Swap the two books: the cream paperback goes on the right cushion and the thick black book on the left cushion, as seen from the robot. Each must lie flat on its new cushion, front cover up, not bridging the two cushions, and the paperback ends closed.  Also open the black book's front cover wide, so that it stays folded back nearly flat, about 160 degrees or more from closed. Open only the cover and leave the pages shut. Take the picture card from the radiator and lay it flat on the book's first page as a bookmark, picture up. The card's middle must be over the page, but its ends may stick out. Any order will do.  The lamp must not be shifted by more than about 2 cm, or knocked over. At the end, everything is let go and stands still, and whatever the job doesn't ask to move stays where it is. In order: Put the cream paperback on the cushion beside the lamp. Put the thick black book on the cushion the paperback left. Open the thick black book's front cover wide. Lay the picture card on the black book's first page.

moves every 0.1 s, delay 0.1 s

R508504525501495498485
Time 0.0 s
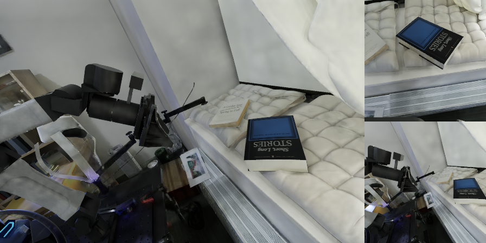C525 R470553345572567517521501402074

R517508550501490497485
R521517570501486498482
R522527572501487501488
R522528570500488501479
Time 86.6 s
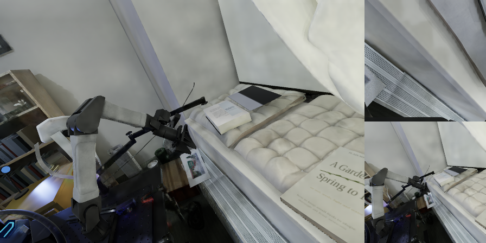C525 R468615403572569498564432464056

R484548505468489479500
R475549510469488479500
R467549515475488481500
R462548518480487483500
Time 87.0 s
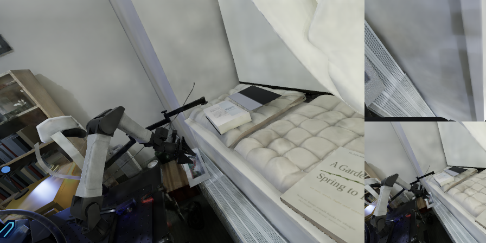C525 R459632408586550494550414492056

R461546523489487487500
R461545525494487490500
R462548519498488495500
R463552512499488499500
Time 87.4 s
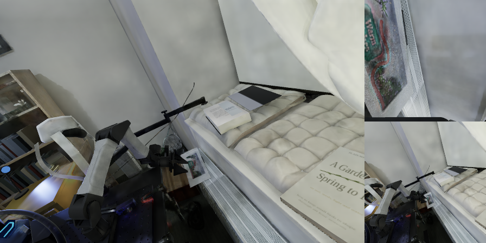C525 R445646416591540506540408504056

R468552503498490502500
R471552499498491504500
R483537500500494504500
R492524502501497504500
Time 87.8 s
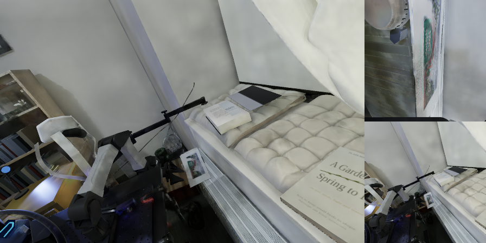C525 R435659415590541514540409511056

R498514504502499503500
R500512504502499502500
R500512503
R500512502
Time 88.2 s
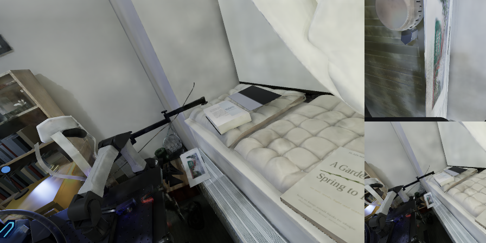C525 R435660416589542516541409509056

R500511500
R500509498
R500505499
hold
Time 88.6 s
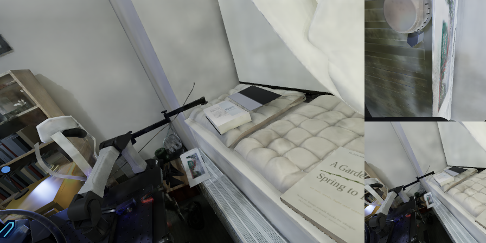C525 R434663416589543516542410510056

hold
hold
hold
hold
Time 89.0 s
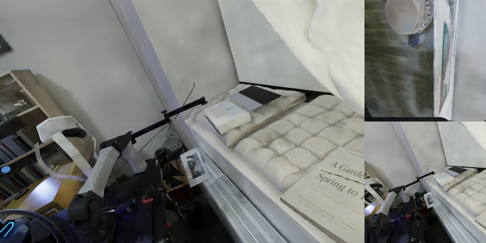C525 R435663417589543516542410509056

R506500501
R511501502
R516501503
R520502500
R520502499497500500500
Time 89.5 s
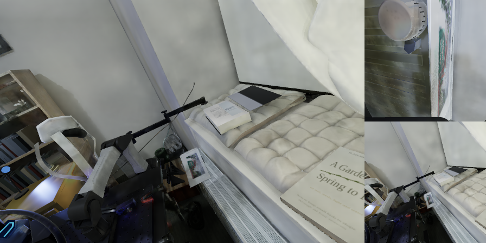C525 R438663419589543518542410507056

R516501499497500500500
R512501499497499501500
R511500500
R511499500
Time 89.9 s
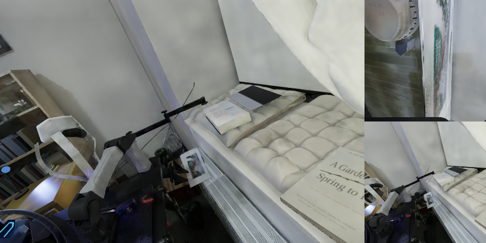C525 R442663419589543518542410508056

R512498500
R511498501
R509498501
R507498501
